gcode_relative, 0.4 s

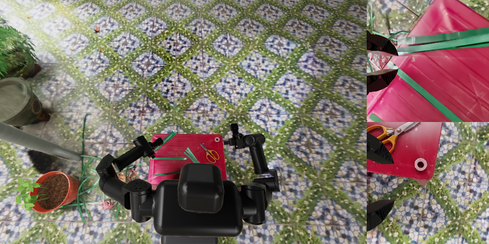R 419 -303 136, 26 4 -96, 17 -99 0, 67. L 331 311 47, 0 -1 -100, -80 -60 1, 26. Camera 28 57 1399, 41 0 -91, 1 -100 0

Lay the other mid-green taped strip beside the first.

T1 G91 G1 X0.0 Y0.0 Z0.0 A0.0 B0.0 C0.0 S68.1
T2 G91 G1 X1.7 Y20.2 Z-12.1 A0.3 B0.1 C3.6 S26.0
